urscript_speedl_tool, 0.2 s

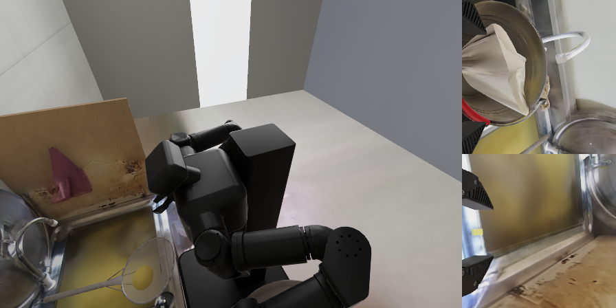R -409 943 725, -78 61 -16, -20 -1 98, 64. L -240 735 72, -79 60 -11, -12 2 99, 108. Camera 1267, 0 62 78, 100 0 0

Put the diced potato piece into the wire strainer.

speedl(in_tool([-0.004, 0.005, 0.017, -0.03, 0.00, 0.01]), a=5) # right
rq_move(142) # right
speedl(in_tool([0.000, 0.000, 0.000, 0.00, 0.00, 0.00]), a=5) # left
rq_move(0) # left
